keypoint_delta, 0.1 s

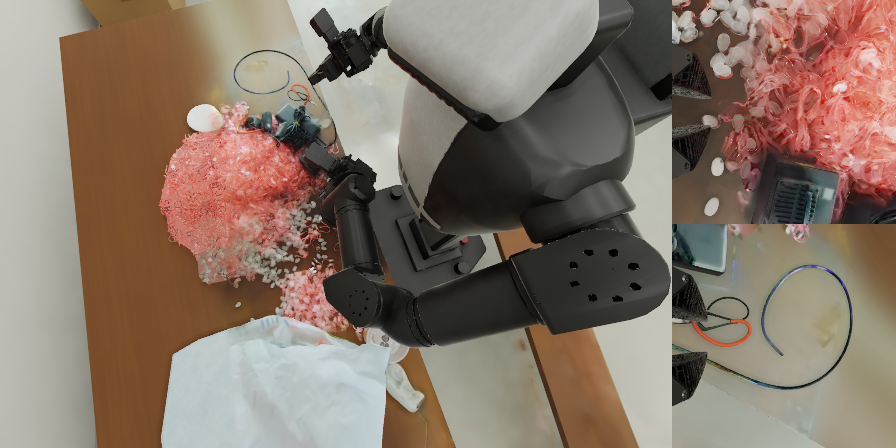R -74 830 751, -51 77 39, 61 0 79, 25. L -39 909 373, -36 91 20, 49 1 87, 21. Camera 943, 0 96 28, 100 0 0

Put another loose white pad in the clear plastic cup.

R500500500497500496502500503 L499503511499500504497500495
